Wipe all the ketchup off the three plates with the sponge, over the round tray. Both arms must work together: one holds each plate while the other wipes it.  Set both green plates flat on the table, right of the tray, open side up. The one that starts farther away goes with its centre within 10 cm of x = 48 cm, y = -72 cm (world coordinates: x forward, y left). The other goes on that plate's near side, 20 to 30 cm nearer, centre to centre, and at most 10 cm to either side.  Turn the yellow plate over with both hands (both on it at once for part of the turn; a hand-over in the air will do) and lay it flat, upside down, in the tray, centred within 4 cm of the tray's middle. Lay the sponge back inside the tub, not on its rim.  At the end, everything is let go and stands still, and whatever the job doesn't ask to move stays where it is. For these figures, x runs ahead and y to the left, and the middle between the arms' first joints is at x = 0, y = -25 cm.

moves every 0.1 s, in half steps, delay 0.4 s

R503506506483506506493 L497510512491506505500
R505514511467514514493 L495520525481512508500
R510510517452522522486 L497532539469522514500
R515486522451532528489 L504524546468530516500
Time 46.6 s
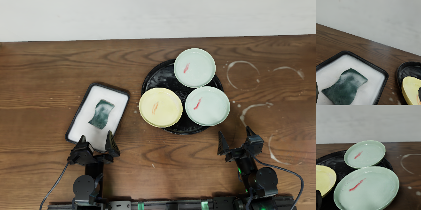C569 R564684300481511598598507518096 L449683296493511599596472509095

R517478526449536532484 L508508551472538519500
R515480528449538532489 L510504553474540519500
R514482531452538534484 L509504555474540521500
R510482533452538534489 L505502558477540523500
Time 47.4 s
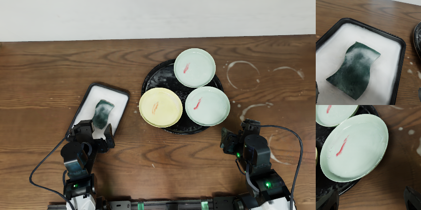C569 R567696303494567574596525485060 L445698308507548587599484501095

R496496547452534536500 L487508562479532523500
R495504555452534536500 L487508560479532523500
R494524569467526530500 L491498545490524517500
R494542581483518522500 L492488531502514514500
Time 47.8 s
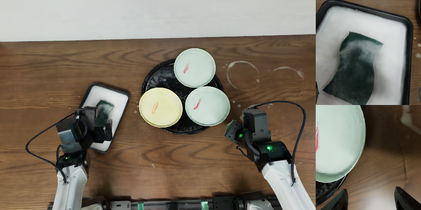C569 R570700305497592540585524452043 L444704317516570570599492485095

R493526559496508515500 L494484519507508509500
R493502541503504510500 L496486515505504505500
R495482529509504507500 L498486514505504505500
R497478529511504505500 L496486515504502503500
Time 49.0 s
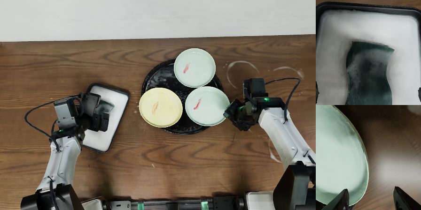C569 R570707317486597518571523433043 L442705324518577561596499473095

hold
hold
hold
hold
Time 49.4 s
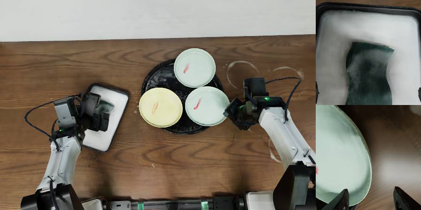C569 R570707318485597518571523433043 L442705324518577561596499473095

R498512502 L503516510500508500500
R497522506 L506532517500514500500
R495540507 L510552519500514500500
R492554499 L516560516502510498500
R489562493 L520562514502506498500
R489566489490498501500 L521572504495504495500
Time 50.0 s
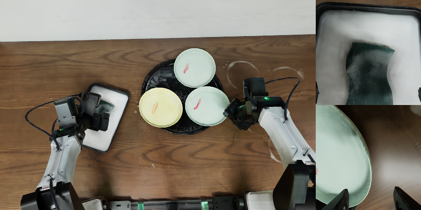C569 R570708318485597518570523433043 L442707325518578560596499472095

R490548485492498501500 L518570500491502493500
R491530479492498501500 L514560502491500495500
R491518477494498501500 L512538497493500495500
R492516481 L507518495
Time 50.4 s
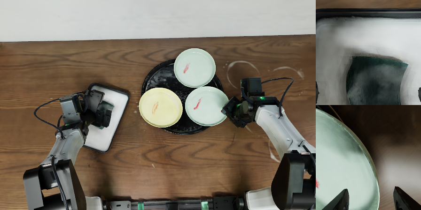C569 R570715323485597521569525432043 L443715332520576562594503467095

R492516481494496501500 L502506496
R491516479494496501500 L502504496
R492512483 L502504496
R495508489 L502504496
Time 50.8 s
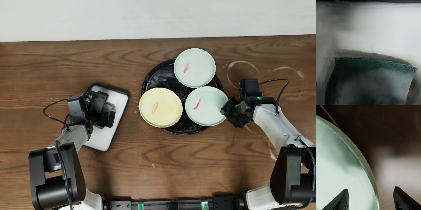C569 R570716323485597520569525432043 L444722333521578559594500466095

R498502496 L502504496
L501504494
L501504494
L501504494
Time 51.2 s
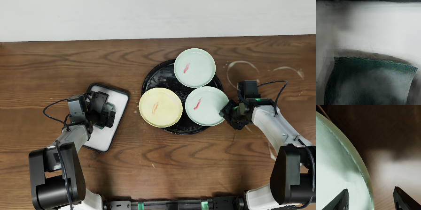C569 R569718321485597517570523432043 L444722333521578559594500466095

L501504494
L501504494
L501504494
L502504496
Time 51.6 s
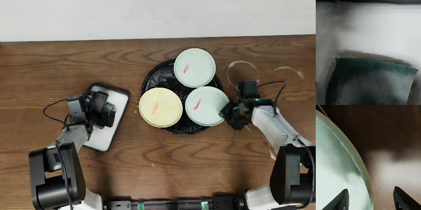C569 R569718320484597517570523432043 L444722333521577560594500467095

L502502496
hold
hold
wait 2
R500498500500500500460 L500498502502500500460
